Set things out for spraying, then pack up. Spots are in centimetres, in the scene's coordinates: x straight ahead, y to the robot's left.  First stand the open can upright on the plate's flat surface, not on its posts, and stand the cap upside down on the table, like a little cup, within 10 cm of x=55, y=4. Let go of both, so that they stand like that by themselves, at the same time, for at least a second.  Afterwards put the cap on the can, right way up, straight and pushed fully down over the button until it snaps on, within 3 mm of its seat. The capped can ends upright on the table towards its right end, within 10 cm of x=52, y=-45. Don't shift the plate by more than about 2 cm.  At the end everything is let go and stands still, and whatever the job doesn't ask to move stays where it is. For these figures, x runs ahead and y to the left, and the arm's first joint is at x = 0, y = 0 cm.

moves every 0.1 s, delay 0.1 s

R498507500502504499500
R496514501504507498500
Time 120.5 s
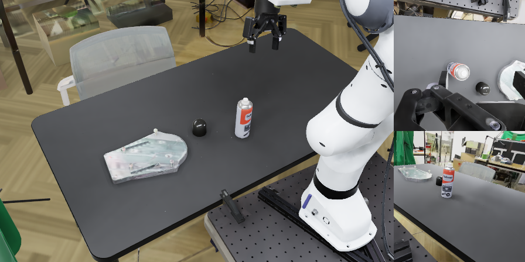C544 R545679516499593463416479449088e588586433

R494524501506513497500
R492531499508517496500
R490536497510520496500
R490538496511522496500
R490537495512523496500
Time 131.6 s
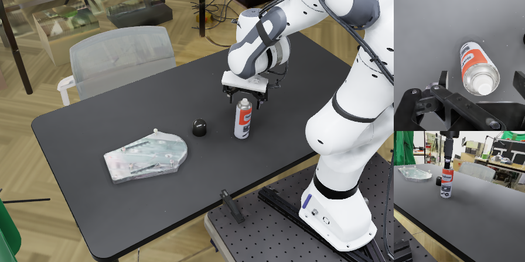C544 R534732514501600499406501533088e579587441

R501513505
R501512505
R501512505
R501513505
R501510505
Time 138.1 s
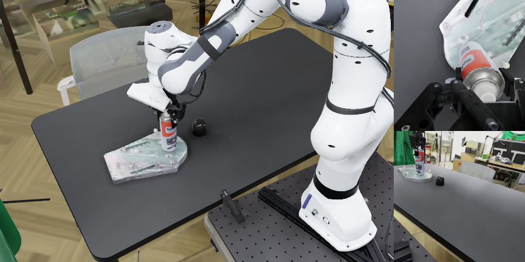C544 R470729493500600500417500556053e558595453

R488509496
R489506496500503501490
R489504497500503501490
R489501497
R490500497
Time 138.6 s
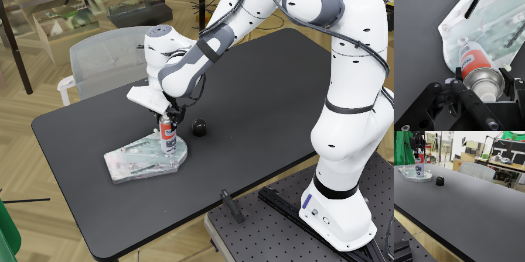C544 R469731493500600500417500556053e557596454

R490500496
R490500496
R491500496
R494501498
R497501500
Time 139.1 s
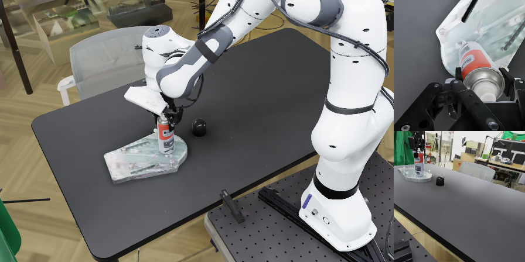C544 R467731491499600500418500558053e556596454

hold
hold
hold
hold
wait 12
R501500499500500499535
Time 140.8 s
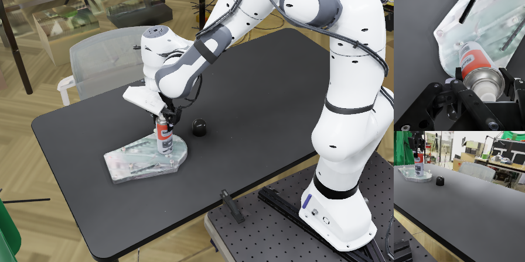C544 R467731492499600500419499558053e555597454

R501499499500500499535
R501499499500500499535
R501498499500500500526
R500497499500500500517
R500496499500500500508
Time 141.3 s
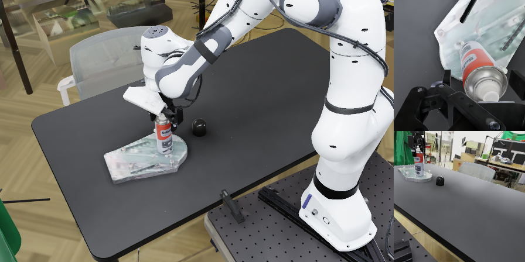C544 R467731492500600500418500558088e555597454

R505492505502496500500
R509488512503493499500
R517483520506487499500
R524478527508483498500
R533478529509480498500
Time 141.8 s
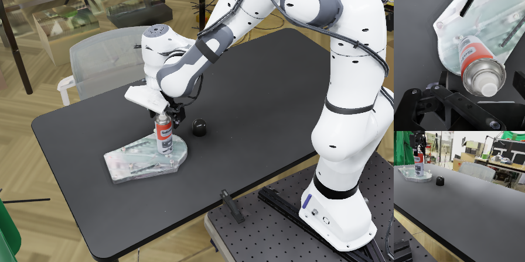C544 R469730496500600504414498550087e557596453

R540480527509479498500
R545485524510478498500
R548489521510477499500
R547495518510477499500
R546499516510477500500
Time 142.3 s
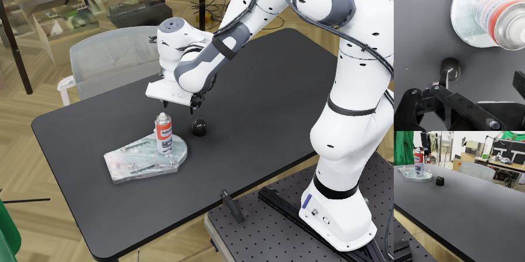C544 R483727506502599516404498526087e563592450

R539508514511477500500
R534515512511476500500
R524523508509478499500
R516526504507481500500
R508526503506485501500
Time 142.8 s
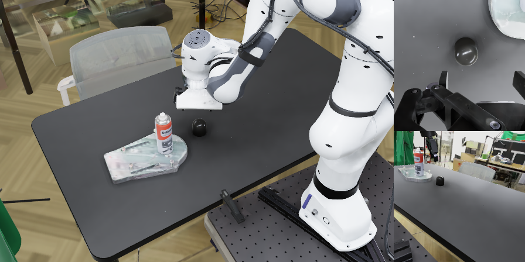C544 R496733512499596529400500498087e566591450

R502519501503490502500
R499517500502493502500
R497514500502494502500
R495512501503494502500
R494511501502495502500
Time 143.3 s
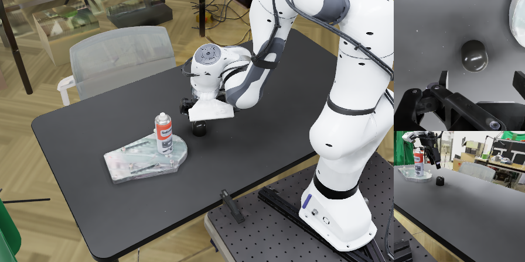C544 R499740512496594533401501486087e564594455

R493510502502495502500
R492507502501497502500
R493506503501497502500
R493507503501497502500
R493507503502496502500
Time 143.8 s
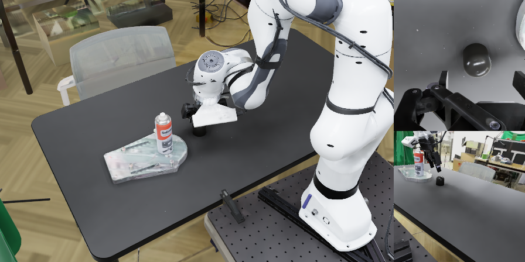C544 R499744513495594535402502481087e562595457

R493505502501497502500
R492503501
R491500500
R491499500
R492498500
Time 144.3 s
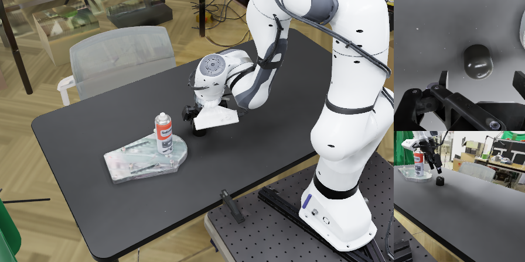C544 R499745513494593535402502478087e561596459

R492498500
R494499501
R496500501
R498500500
hold
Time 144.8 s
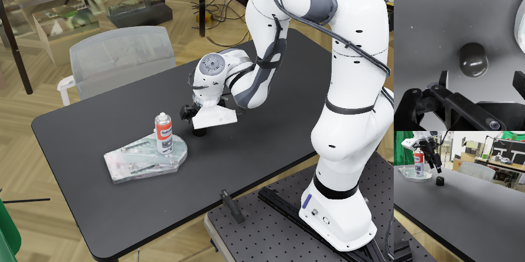C544 R497745513492593535402500478087e561596459

hold
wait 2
R500506503
R499511505
R498520508
R497526511
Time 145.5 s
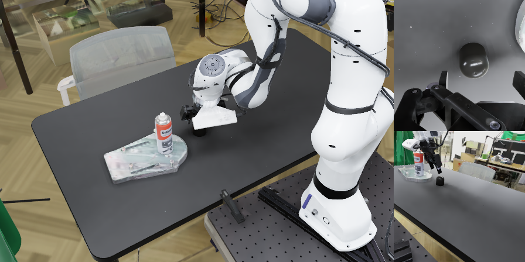C544 R498747514492593536402500478087e559598461

R496530512
R495529512
R495526510
R495518508
R495514506
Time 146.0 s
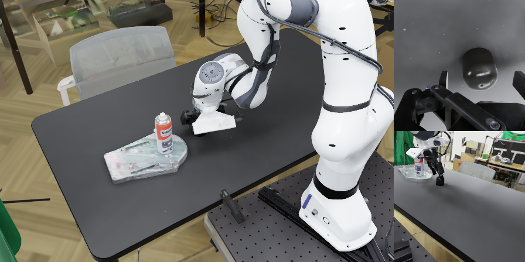C544 R498755517493593535402501478087e555603466

R495511505
R496510505
R496510505
R497508504
R497508503
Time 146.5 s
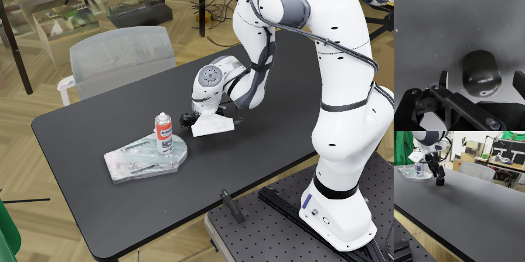C544 R497760519493593535402501478087e552606469

R497508503
R497506502
R497504502
R498502501
hold
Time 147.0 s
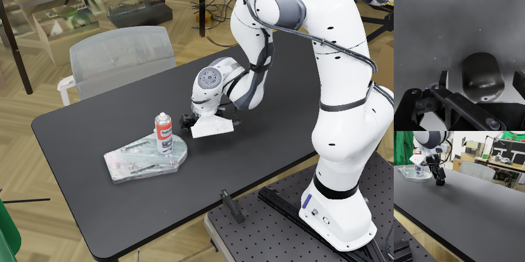C544 R496762520493593535402501478087e551608471

hold
hold
hold
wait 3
R500500500500500500460
R500500500500500500460
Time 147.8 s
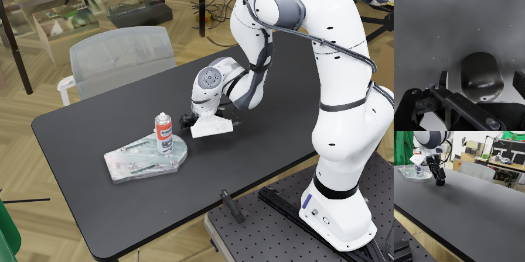C544 R496762520492593535402500478085e550608471

R500500500500500500460
R500500500500500500460
R500500500500500500460
R500500500500500500460
R500500500500500500460
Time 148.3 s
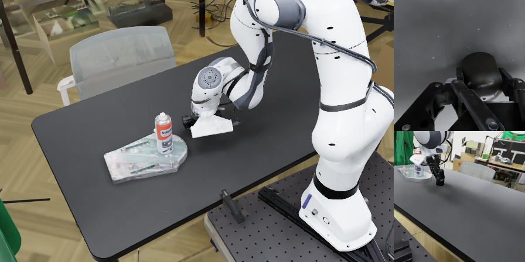C544 R496762520492593535402500478051e551608471

R500500500500500500460
R500500500500500500460
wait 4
R501494500496503502490
R501488500493505503490
R504483503488508506490
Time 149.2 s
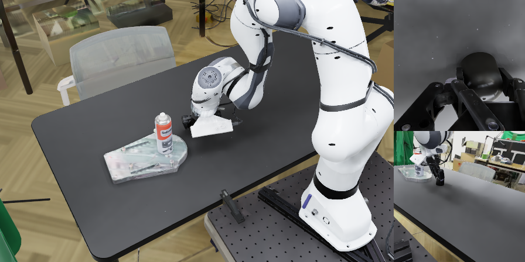C544 R495761520491594533402498481051e553608472

R509479505484510507490
R515479506481511508490
R519481507480511509490
R521484506479511510490
R522487506479511509490
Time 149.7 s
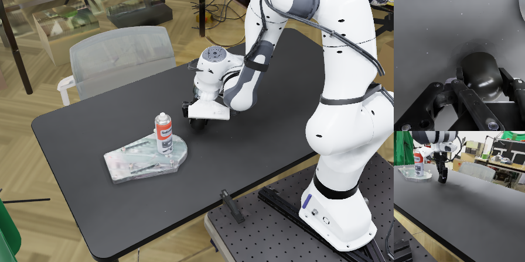C544 R496756525484598514401484499051e565607479

R520491504478511509490
R516494503477511510490
R512496503476511511490
R509497506476511511490
R507497509476511512490
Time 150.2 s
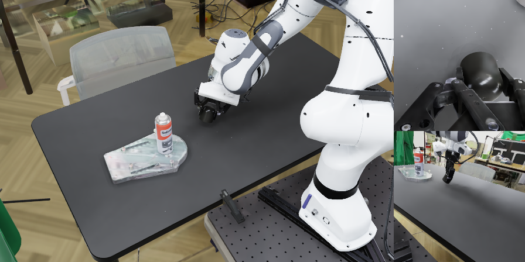C544 R504754529474596494406476522051e587611488

R505497510476512513490
R503497510476512514490
R503496510476512515490
R502494511476512515490
R502492511476512515490
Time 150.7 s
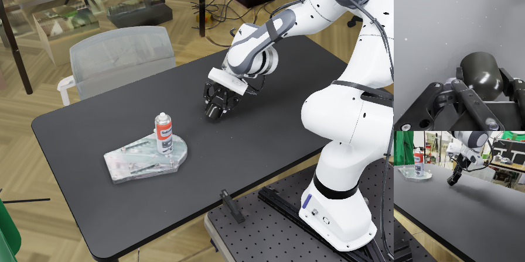C544 R509755535460588475415474546051e604622495

R502491512476512516490
R502489513477512516490
R502488513477512517490
R502487514477512517490
R502486514477513517490
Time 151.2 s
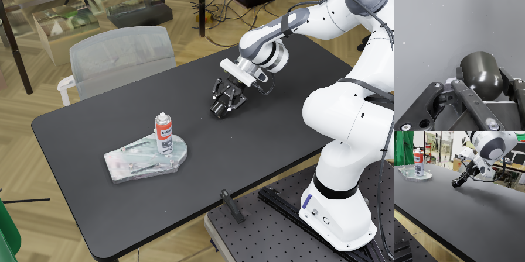C544 R514757540443573462429480567051e616635498

R501485515478513517490
R502485516478513517490
R503486516478513517490
R502490514480512516490
R501493512482511514490
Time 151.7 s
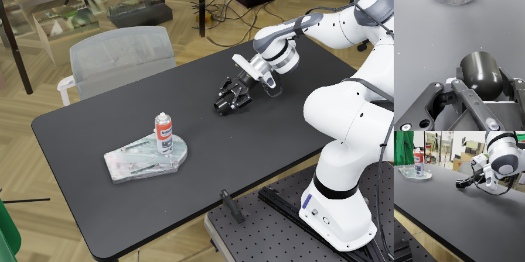C544 R516757545428556458443488581051e623646499

R499493508486509511490
R497492506489506509490
R497494505491505508490
R498496504492504507490
R498497503494504505490
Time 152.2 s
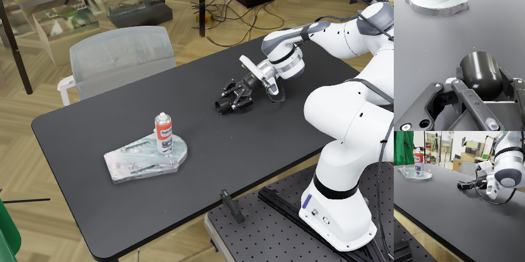C544 R517758547420543458452496588051e627656500

R499499502495503505490
R500501502496503504490
R500500502497502503490
R500500501498502503490
hold
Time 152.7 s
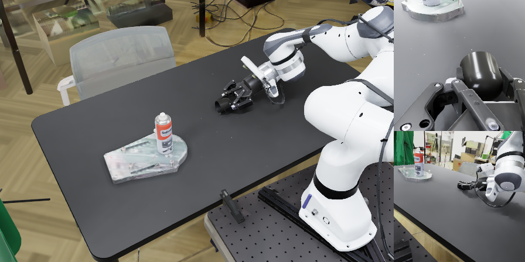C544 R517758547417538458454498589051e628658500

hold
hold
hold
R500499501499501502521
R500499501499501502521
R500498501499501501521
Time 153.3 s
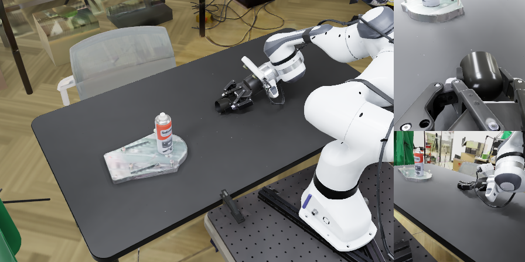C544 R517759547417538459455499589058e628659500

R499496502499501502514
R498491503500500502505
R497489503
R497489503502500498500
R497489502504500493500
R497489501508500487500
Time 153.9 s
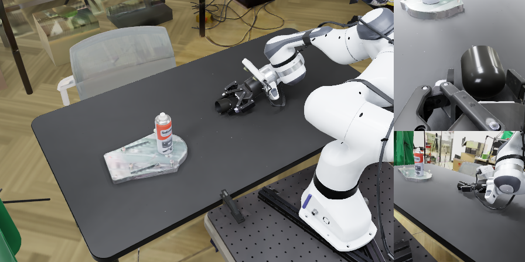C544 R517761548417538460456499590072e627658500

R498488498510499481500
R500487494511497476500
R502487491512497473500
R505489490513497471500
R508491489513497470500
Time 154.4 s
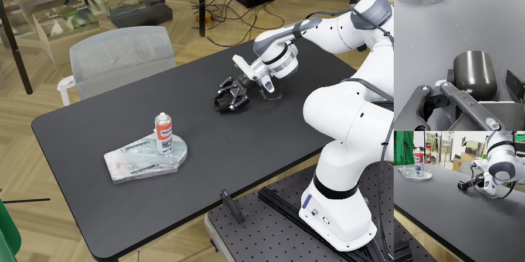C544 R514761550425557466457497590072e621648501

R511492488513498470500
R512492489513498470500
R513492490513498470500
R513492491513499470500
R512492492514499470500
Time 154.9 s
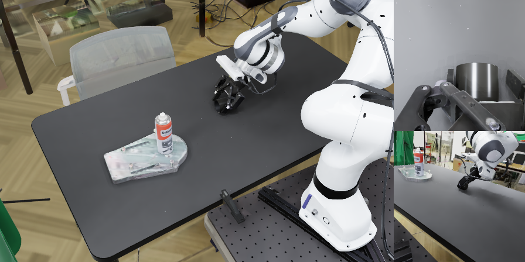C544 R513762549452584477455498589072e600628498

R511491492514499471500
R511491492514500471500
R510490493513500472500
R510490493513500473500
R509490493513501474500
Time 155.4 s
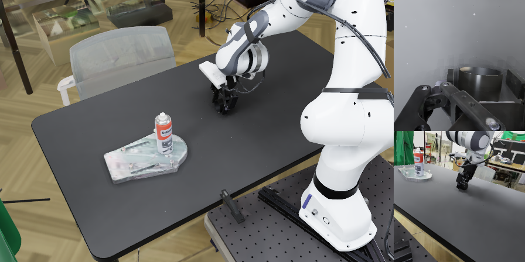C544 R514763548484598492453500588072e576616491

R509491493513501475500
R509492492513501475500
R509493491511501477500
R509494492509501478500
R508494495506501483500
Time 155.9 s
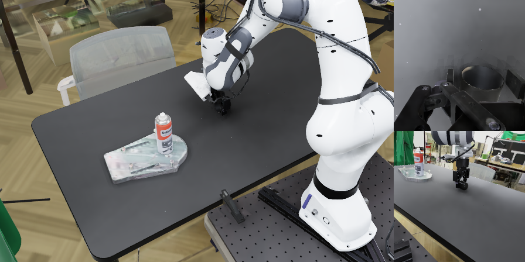C544 R515763547513599509453498588072e557613482

R508494497504501486500
R509495498502501491500
R509497498501501494500
R508498498500501496500
R508499497499501497500
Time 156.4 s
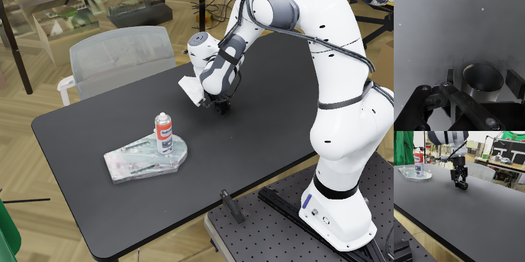C544 R515761548522597514453498588072e551613478

R506499496499500497500
R505499495498500497500
R504499495
R502499496
R500499497
